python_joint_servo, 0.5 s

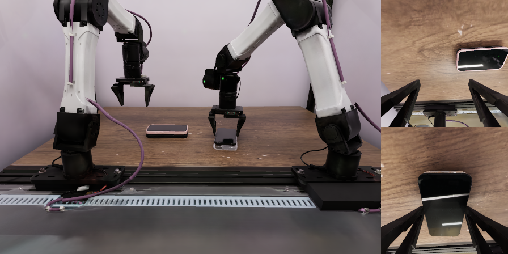R joints 39 114 76 -53 -1 48, 275 -78 30, -1 1 -100, -16 -99 -1, 71. L joints -9 106 87 -72 1 -4, 334 249 122, -1 1 -100, -8 -100 -1, 87. Camera -477 36 303, 95 1 -32, 1 -100 0
right.servo_j([0.682, 1.988, 1.331, -0.918, -0.018, 0.839])
right.gripper.move(0.071)
left.servo_j([-0.162, 1.850, 1.514, -1.250, 0.013, -0.076])
left.gripper.move(0.087)

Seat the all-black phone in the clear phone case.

right.servo_j([0.679, 1.987, 1.332, -0.921, -0.025, 0.836])
right.gripper.move(0.084)
left.gripper.move(0.088)
